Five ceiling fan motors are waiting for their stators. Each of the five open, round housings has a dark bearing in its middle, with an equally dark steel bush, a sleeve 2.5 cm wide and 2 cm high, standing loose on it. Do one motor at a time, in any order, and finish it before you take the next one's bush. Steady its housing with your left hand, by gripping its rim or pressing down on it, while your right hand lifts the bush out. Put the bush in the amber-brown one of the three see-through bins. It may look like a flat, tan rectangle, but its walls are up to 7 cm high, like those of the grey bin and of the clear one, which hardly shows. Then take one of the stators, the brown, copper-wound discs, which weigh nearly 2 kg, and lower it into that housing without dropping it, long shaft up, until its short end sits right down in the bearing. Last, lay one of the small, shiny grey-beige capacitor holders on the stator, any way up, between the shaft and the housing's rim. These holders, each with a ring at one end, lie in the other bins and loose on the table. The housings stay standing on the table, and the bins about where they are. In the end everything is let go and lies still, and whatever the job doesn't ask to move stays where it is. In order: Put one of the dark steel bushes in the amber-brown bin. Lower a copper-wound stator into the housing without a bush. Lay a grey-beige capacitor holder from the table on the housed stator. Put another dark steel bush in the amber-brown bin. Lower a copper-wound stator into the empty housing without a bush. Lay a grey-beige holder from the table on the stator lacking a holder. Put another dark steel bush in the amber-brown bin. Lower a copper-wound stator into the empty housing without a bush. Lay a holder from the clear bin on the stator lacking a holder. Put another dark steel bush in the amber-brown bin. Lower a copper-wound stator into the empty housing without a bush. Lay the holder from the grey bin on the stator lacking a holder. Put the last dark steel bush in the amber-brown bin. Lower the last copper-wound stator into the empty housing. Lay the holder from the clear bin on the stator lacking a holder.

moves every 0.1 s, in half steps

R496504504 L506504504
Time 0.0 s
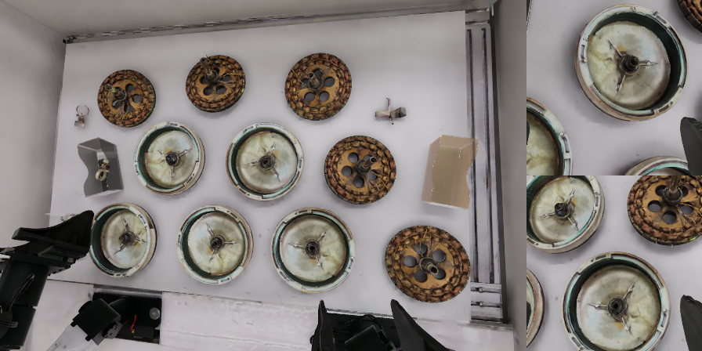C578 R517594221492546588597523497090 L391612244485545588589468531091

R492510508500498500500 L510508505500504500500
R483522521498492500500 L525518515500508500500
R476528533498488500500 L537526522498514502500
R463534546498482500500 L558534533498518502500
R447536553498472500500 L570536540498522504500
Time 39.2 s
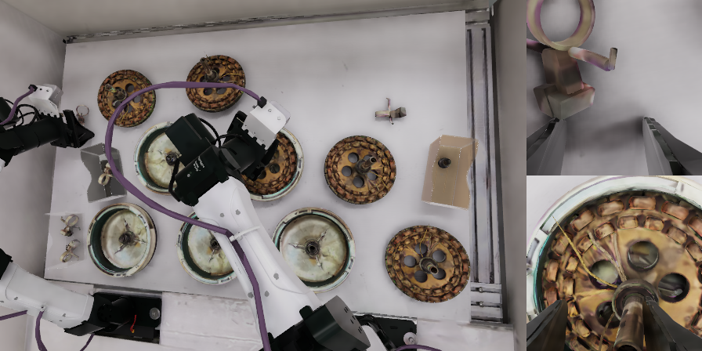C578 R473649281533581549575509434045 L338672302512584553598500478046

R512514471484496493500 L473452550543502522500
R510514473486496495500 L476462541533502518500
R507512480488496497500 L482470531523502513500
R501510486492496498500 L485478521515502511500
R500508492 L489484517511502509500
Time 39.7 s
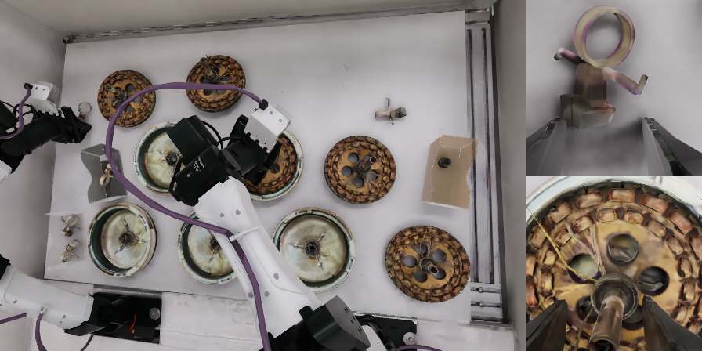C578 R475649278534583544576504435045 L335671308507575566597510478046

R500506496 L491490513508502508500
R500506498 L493496510506500506500
R500504498 L492504508504500506500
R500504500 L494504506504500506500
R500504500 L494506504
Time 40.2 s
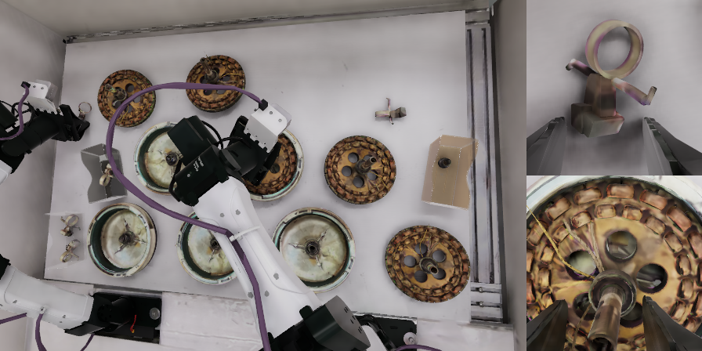C578 R475650278534583544576503435045 L335670310506573568597512479046

R500504500 L494506502
L494504500
L494504500
L494506500
L496502500500500504460
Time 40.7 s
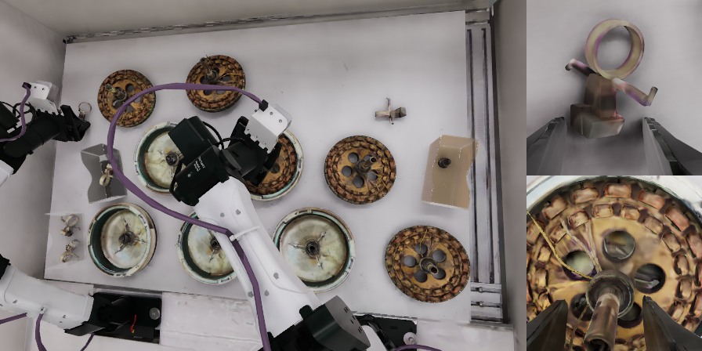C578 R475650277534583543576503435045 L335671310506573569597512479046

L496500500500500502460
L496500500498500502467
L496500500498500502471
L498500500498500502471
L498500500500500500471
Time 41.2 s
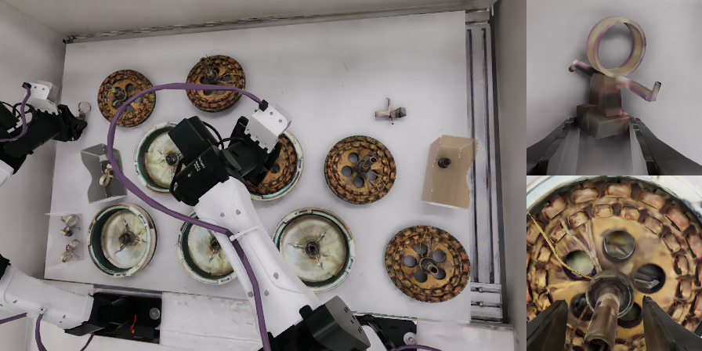C578 R475650277534583543576503435045 L334671310505572569597514479030

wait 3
R502494500 L502490502
R502486500 L502482500
R502466500 L504464500
R500446500 L504448500
R500418496498496504500 L518428495500504500490
R502398494498492506500 L529408490
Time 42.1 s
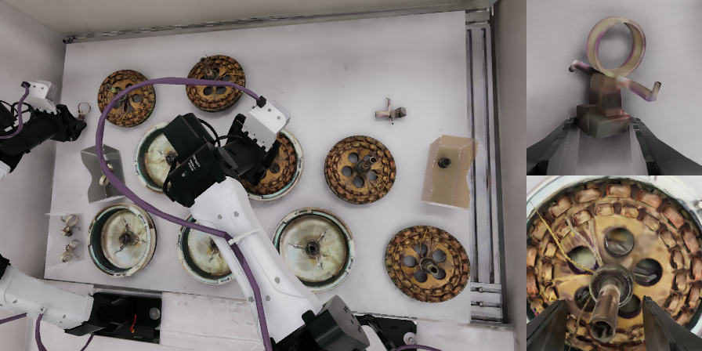C578 R474644278534583544576503436045 L335670309506575566597512478030

R512402473492488506500 L549398483504506502490
R523410455488486505500 L567386482508510504490
R536432430488484505500 L579388479510512503490
R539434418490482509500 L584408469508510502490
R541452409495482510500 L586438457504510500490
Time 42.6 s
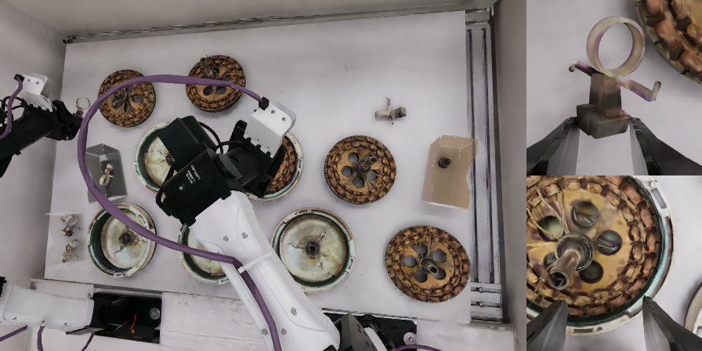C578 R478637270532587539580497441045 L346657308509573568595514472030

R537472414495480512500 L585454453500510498490
R531500420495480512500 L586458455502510498490
R526514428495480514500 L584454459504508498490
R520518435497480514500 L586454461506510498490
R518514437499480516500 L586454463506510498490
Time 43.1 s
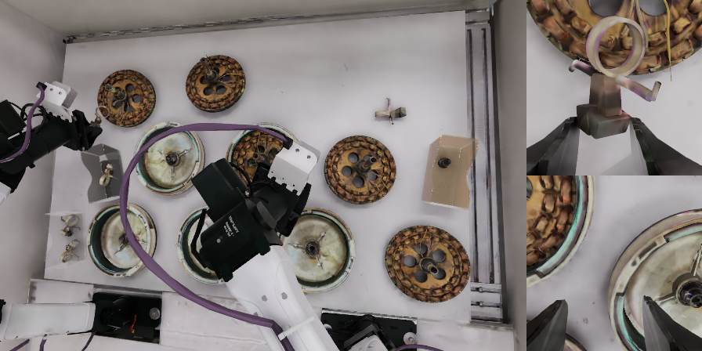C578 R488640252527591533586493449045 L362654300515575565592514462030

R519512439501480516500 L584456463506510498490
R518514437499480516500 L584462461506510498490
R516516437499480514500 L584466459506510498490
R516520437497478514500 L584468461506512498490
R517520439497478512500 L582466463506512498490
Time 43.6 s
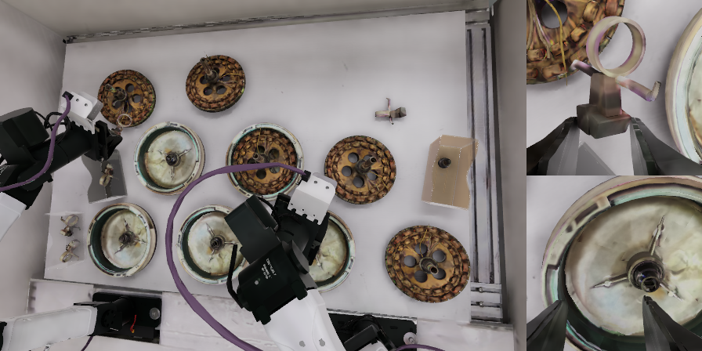C578 R496648236520593529591493459045 L381652294523575562586514451030

R517520439497480512500 L582466465506512496490
R511514449501484512500 L582468463506512496490
R509512455503488512500 L582470461506512496490
R500506472505490510500 L582472461506512496490
R495502480505492510500 L582472463506514496490
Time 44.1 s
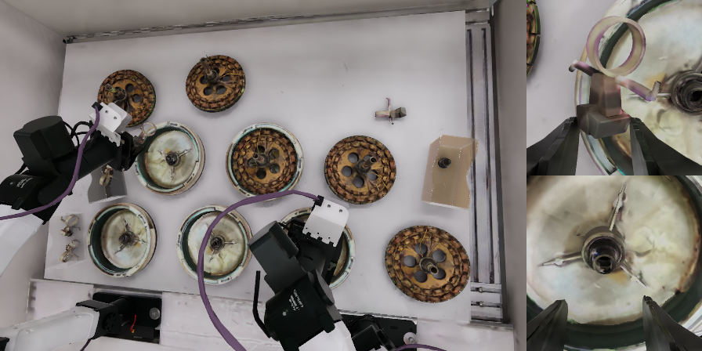C578 R501652226517595528594494465045 L398650288531575559579514441030

R490496493504494508500 L580470463506514496490
R488494499504494508500 L580470465506514496490
R488490501504496508500 L580472463506514496490
R488490501504496508500 L580472461506514496490
R488490499504496508500 L580474459506514496490
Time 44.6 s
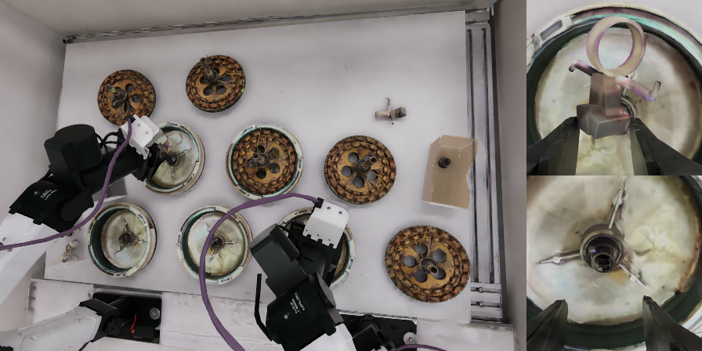C578 R501653226516595528594495466045 L415650282538575554570514430030

R488490499504496508500 L578472461506512496490
R490492501502496506500 L578472463506512496490
R494494500 L578472465506512494490
L578472465506512494490
L580472469506512494490
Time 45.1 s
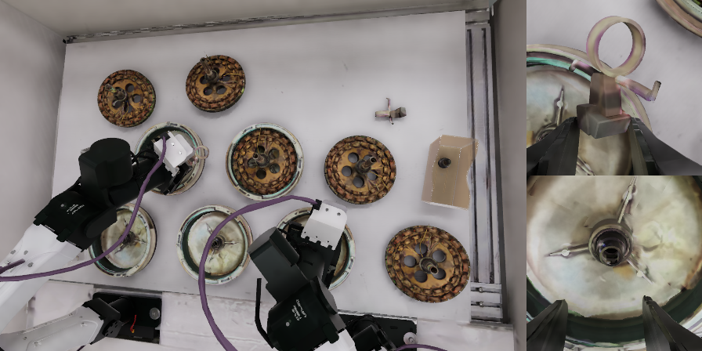C578 R500652225512595530595498468045 L431650274545575549561514422030

L583472473506512494490
L585472477506512494490
L587476481506512492490
L587484481504512494490
L587490479504512494490
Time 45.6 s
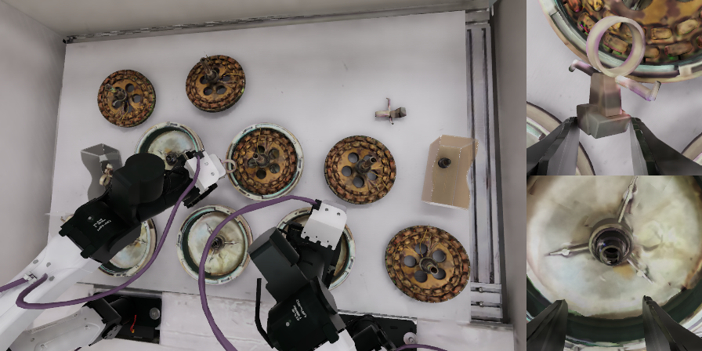C578 R500652225512595530595498468045 L445649268550575543551515415030

L589490481504510494490
L591492483504510492490
L585492487506510492490
L564490496505506490490
L550496501505504490490
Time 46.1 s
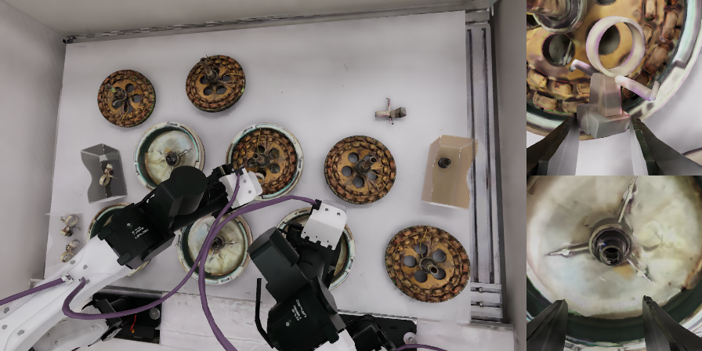C578 R500652225512595530595498468045 L461653261554576536541514410030

L542496504505502490490
L542500504505502490490
L532496506506500492490
L528496504506498492490
L520496507506498492490
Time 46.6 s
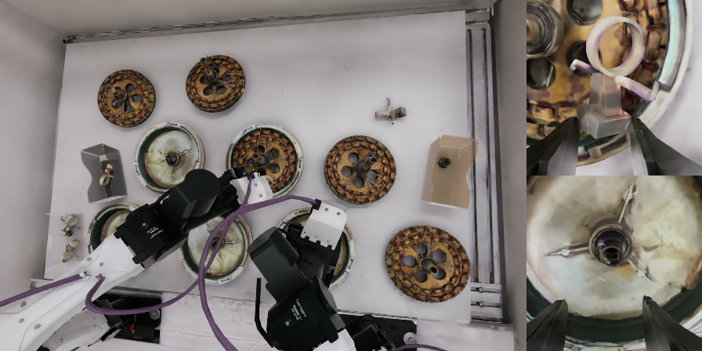C578 R499652225512595530595498468045 L465656261556575535539514409030

L517500509503496490490
L512504505504496492490
L510510503502496494490
L506516500500496496490
L504516500
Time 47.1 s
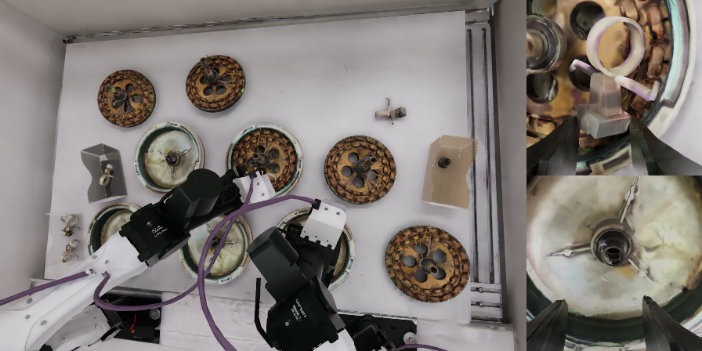C578 R499652226512595530595498468045 L466657262557573537539515409030

L504512498
L504506498
L504502498
L504502498
L504500498500498496520
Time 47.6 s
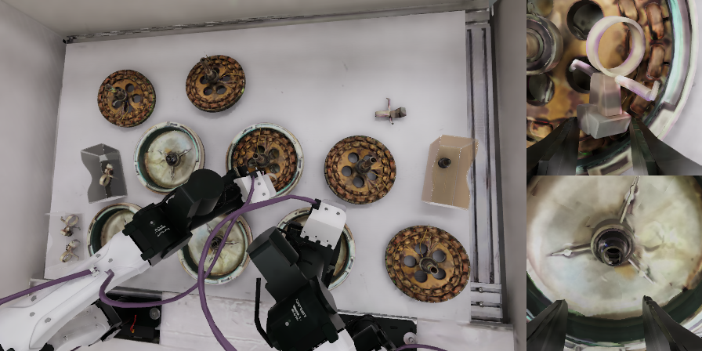C578 R499652226512595530595498468045 L467659262557574537539515409030

L502498498500498496520
L502496500500498496519
L500500492
L497502490
L497502490
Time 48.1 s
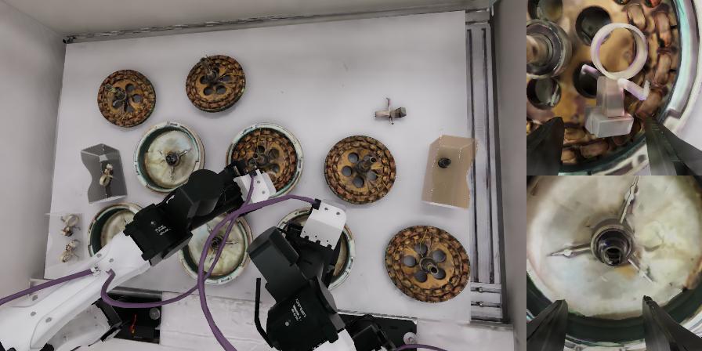C578 R499652226512595530595498468045 L467658263557572539542516410048

L497502490
L497502490
L497502490
L497502490
L497502490
L497502490
L498502492
L498502492
L498502492
R500500500502500500500 L498494492
R500500498506500500500 L498488492
R502500496518500501500 L498470492
R502500494532502502500 L498452492
R504502492544504503500 L500428492
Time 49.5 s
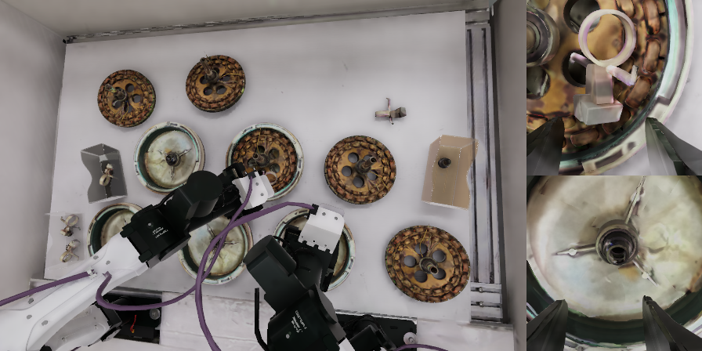C578 R499651225511592537595501470045 L466658260556575535541512409048

R508506492552508503500 L506402506
R510506499550510503500 L521388509507492488500
R510506505548514503500 L530388504507484478500
R511504511534514502500 L543412485502478470500
R509506512524512501500 L555434473498474466500
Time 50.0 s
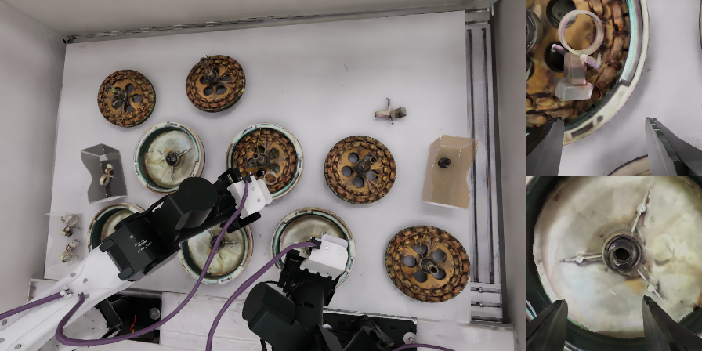C578 R498651223509580559595511471045 L468648254558575532544504410048

R511508511514510499500 L562458468498470462494
R510512505510508499500 L560476470500466462494
R510512501506506498500 L550476493504468466495
R508512500504504498500 L549468509510468465500
R508510500 L549456523514468463500
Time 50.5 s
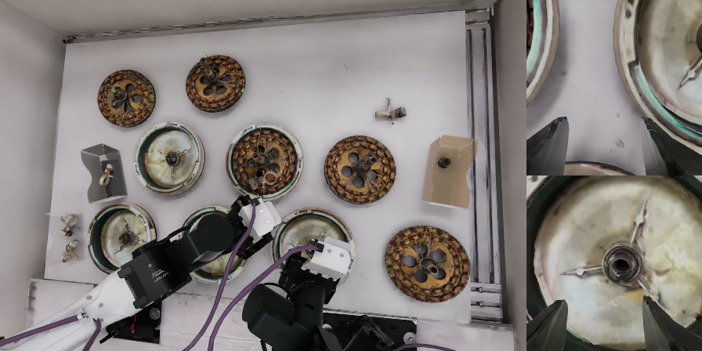C578 R499651224511578562594512468045 L475653241562573530552491415043

R504506502 L547456523514470465500
L542454528516474467500
L540454528516478471500
L534456530519482475500
L532456532519484477500
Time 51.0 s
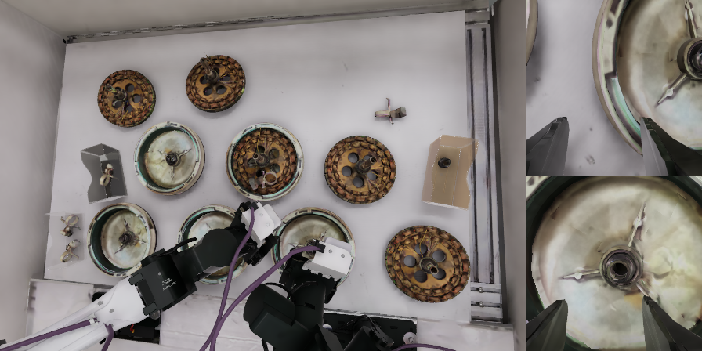C578 R500652224512577563594512468045 L478655238564568535560484421043

L532458532519484479500
L530460532519486479500
L526462535519488481500
L524468537519488483500
L522464539519490485500
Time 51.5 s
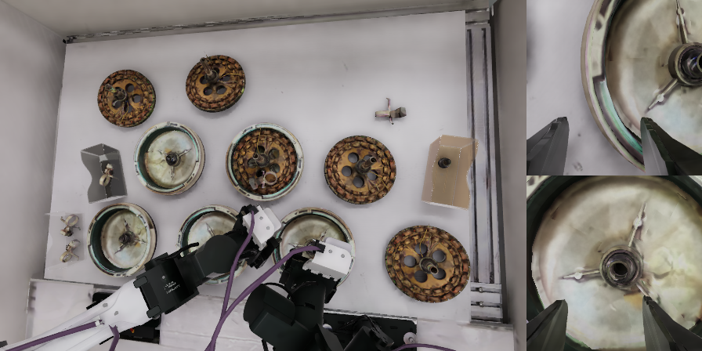C578 R500652224512577563594512468045 L479656236566566536561482423043

L522462539519490485500
L520462539519490487500
L520464539517490487500
L518464537517490487500
L518464537517490487500
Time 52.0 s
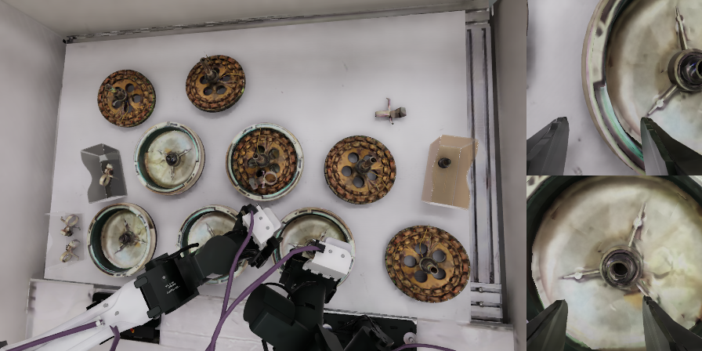C578 R500652224512577563594512468045 L480655237567564538561482423043

L518466535515492489500
L516472527514494491500
L511478519510496493500
L511482513506498496500
L508488508
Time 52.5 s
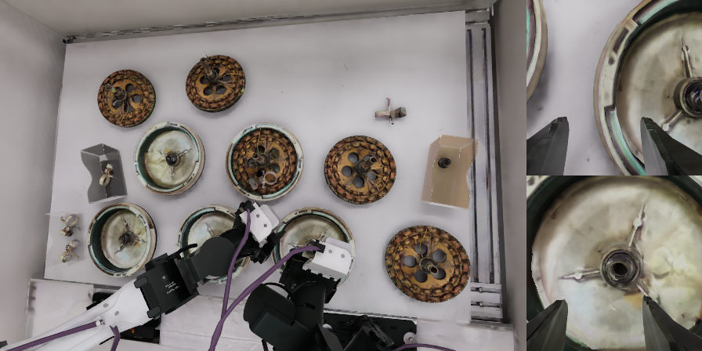C578 R500652224512577563594512468045 L482652241567559544564484425043

L506492504
L504496502
hold
L500506498
L500506496
L500506496
L498506496
L498506498
L498506498
L500506496
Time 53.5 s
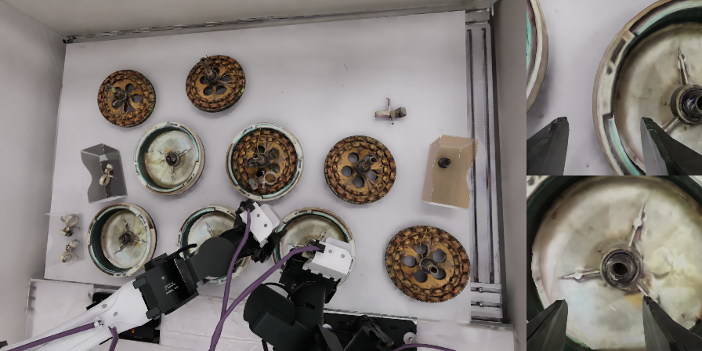C578 R500652224512577563594512468045 L482651242568558545563484424043

L500506496
R502506498 L502510498
R502510498 L504516500
R504526502 L510532503
R506542504 L516544507
R503550510 L521544511
R497548514 L521534511
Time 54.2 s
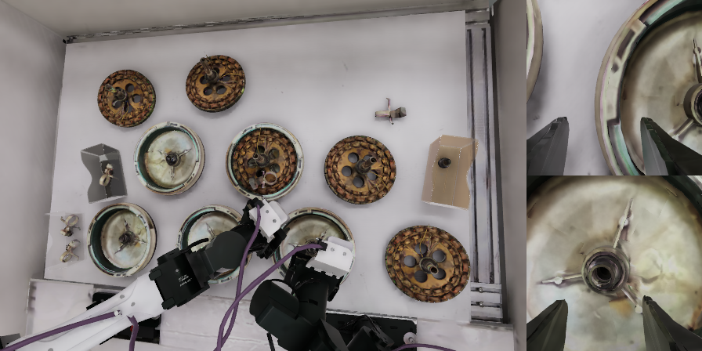C578 R502658223514578561594509468045 L483659242566562544564485425043

R491538519504500506500 L521518511504500494500
R489526517504498508500 L519502509504500492500
R489520517504498508500 L514498507504500492500
R489516515504498506500 L512498505504500492500
R491518513502498506500 L510498505504500494500
